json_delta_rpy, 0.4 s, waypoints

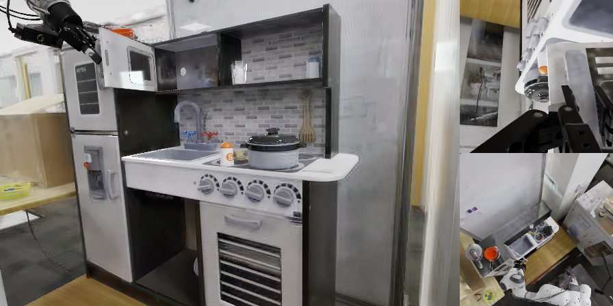R 570 247 284, 26 -61 -75, 93 36 3, 19. Camera 114 -472 145, 81 56 -16, 56 -83 -4

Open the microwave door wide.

{"arm": {"position": {"x": -4.4, "y": 2.3, "z": -0.8}, "rotation": {"roll": 0.7, "pitch": 1.9, "yaw": -1.1}, "grip": 0.00}}
